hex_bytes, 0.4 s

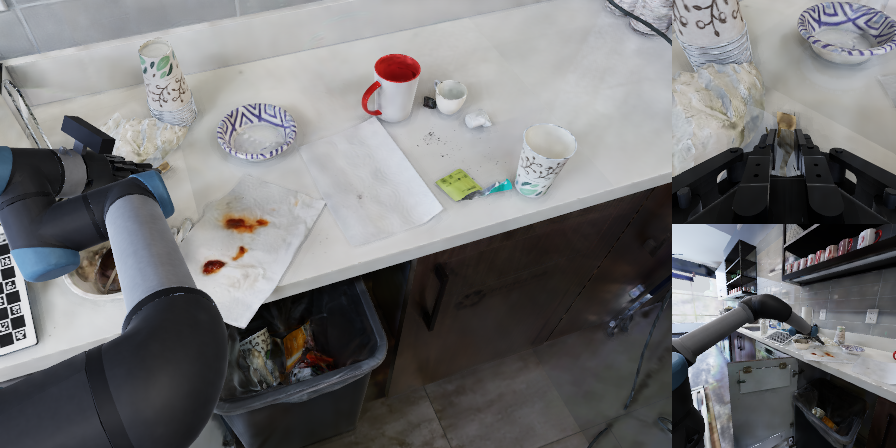R -340 731 675, 45 64 61, 81 -1 -59, 16. Camera 759, 0 80 61, 100 0 0

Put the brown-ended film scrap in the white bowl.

82588C70082E8047C7FFF
